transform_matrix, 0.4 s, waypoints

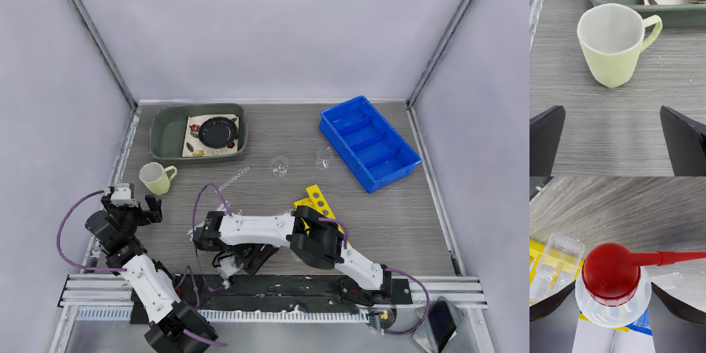R 121 8 58, 7 -42 -91, 67 69 -27, 56. L 234 386 126, 96 1 -27, 1 -100 1, 86. Camera -171 -10 951, 51 3 -86, 1 -100 -2
right matrix: -0.741 0.668 0.068 0.121 0.586 0.693 -0.419 0.008 -0.327 -0.271 -0.905 0.058; gripper: 0.056
left matrix: 0.266 0.013 0.964 0.234 0.010 -1.000 0.010 0.386 0.964 0.007 -0.266 0.126; gripper: 0.086

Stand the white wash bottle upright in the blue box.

right matrix: -0.742 0.667 0.066 0.119 0.589 0.696 -0.411 0.009 -0.320 -0.266 -0.909 0.069; gripper: 0.016
left matrix: 0.267 0.013 0.964 0.234 0.010 -1.000 0.011 0.386 0.964 0.007 -0.267 0.126
